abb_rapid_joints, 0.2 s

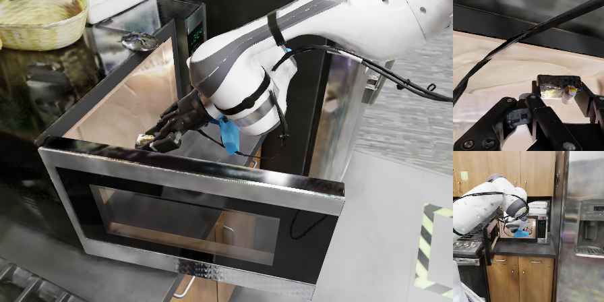R joints -40 54 59 -112 31 181 -89, 722 196 138, 49 60 -63, -75 66 4, 43. Camera 145 453 705, 56 -45 -70, -63 -78 0
MoveAbsJ [-39.7,54.0,58.9,-111.9,31.0,180.7,-88.9], vmax, fine, tool0;
g_MoveTo 43.4;

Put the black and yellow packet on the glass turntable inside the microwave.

MoveAbsJ [-28.0,57.2,51.0,-99.9,30.4,179.8,-86.8], vmax, fine, tool0;
g_MoveTo 3.8;
